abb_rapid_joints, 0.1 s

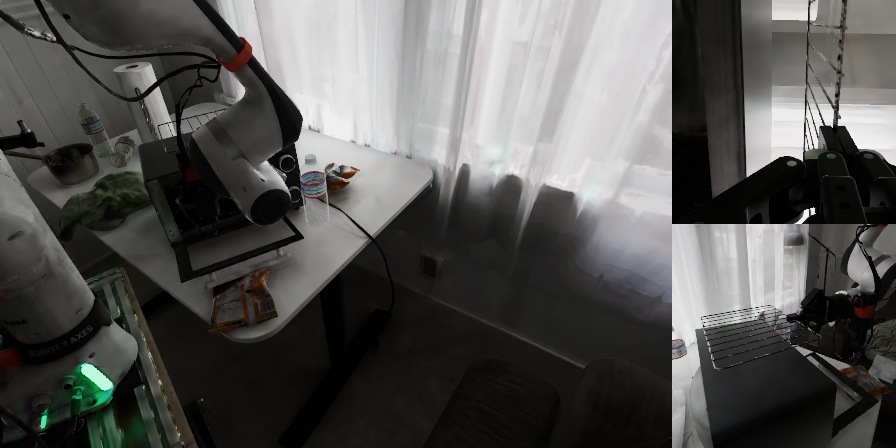R joints 9 2 -14 -156 92 94 -69, 381 230 261, 14 99 -6, 0 6 100, 4. Camera 149 -575 627, 42 66 -62, 81 -58 -7
MoveAbsJ [8.8,2.3,-13.5,-155.8,91.8,94.3,-68.7], vmax, fine, tool0;
g_MoveTo 4.0;

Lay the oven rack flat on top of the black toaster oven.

MoveAbsJ [11.4,3.5,-11.1,-156.7,95.9,98.3,-70.3], vmax, fine, tool0;
g_MoveTo 0.0;
